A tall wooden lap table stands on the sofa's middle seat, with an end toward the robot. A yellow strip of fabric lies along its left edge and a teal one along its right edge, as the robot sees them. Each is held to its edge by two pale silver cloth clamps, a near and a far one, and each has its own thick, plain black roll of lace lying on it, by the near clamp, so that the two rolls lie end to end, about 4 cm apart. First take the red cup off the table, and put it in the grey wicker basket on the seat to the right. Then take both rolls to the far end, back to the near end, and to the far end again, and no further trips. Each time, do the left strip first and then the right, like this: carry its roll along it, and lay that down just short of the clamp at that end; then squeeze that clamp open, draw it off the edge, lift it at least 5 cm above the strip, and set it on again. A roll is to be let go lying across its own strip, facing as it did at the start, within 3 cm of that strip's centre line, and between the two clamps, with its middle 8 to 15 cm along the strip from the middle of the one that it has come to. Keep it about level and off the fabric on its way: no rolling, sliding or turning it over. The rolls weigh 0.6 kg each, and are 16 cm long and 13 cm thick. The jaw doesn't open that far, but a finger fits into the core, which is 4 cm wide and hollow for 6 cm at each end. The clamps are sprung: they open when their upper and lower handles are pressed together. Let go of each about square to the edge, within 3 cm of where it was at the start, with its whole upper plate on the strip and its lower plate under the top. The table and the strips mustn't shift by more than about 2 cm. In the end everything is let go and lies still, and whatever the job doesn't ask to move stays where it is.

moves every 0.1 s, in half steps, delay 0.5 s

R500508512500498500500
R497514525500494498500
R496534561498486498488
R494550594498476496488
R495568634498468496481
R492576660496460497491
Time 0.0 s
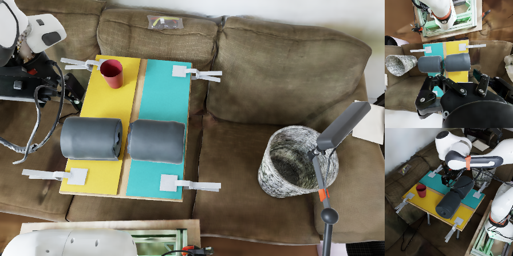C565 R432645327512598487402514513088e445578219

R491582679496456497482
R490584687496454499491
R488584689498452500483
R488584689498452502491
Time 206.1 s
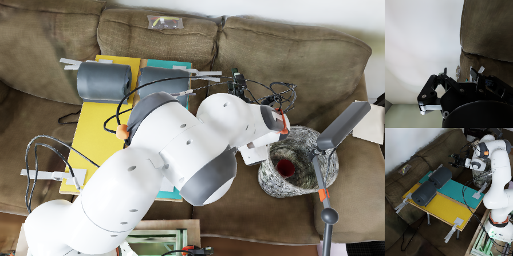C565 R548703403482499598497600500074e501610292

R501502504
R501502504
R502502504
R502502504
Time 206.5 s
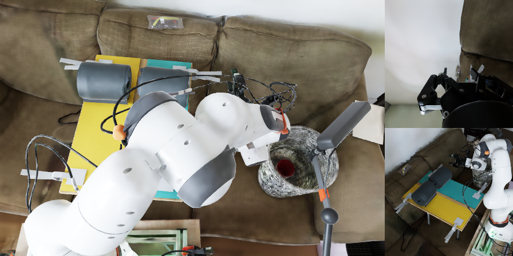C565 R548702402482500598498600499074e500609291

R502502504
R502502504
R504502503
R504504501
R504504501
R504504501
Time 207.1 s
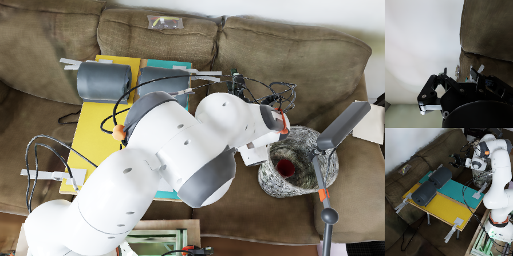C565 R548702403482500598498600500074e500609291

R502502504
R502502504
R502500504
hold
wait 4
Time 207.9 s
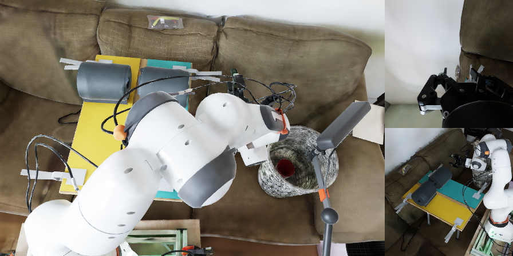C565 R548702403482500598498600500074e501609291

hold
hold
hold
hold
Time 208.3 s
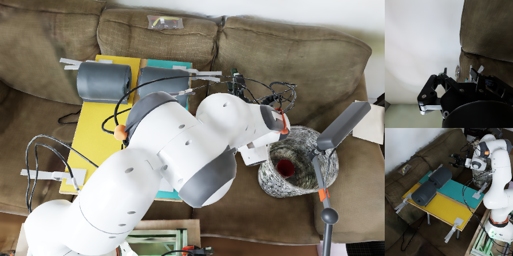C565 R548702403482500598498600500074e501609291

hold
hold
hold
hold
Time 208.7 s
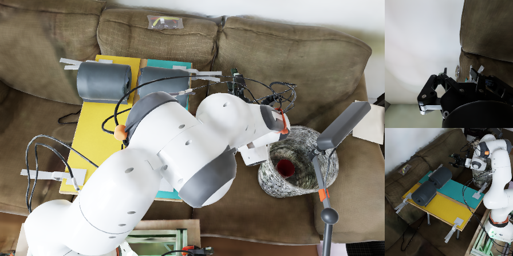C565 R548702403482500598498600500074e501609291

hold
hold
hold
hold
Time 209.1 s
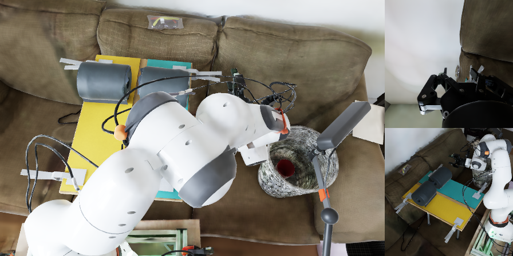C565 R548702403482500598498600500074e501609291

done
